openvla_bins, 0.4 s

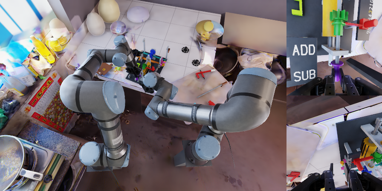R 104 -131 1101, 23 -17 96, -83 -55 10, 29. L -44 -142 1141, 31 60 74, 85 18 -50, 14. Camera 1068, -2 -47 -89

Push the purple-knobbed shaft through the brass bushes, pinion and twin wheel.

128 128 128 128 128 128 86 130 125 130 128 128 128 0
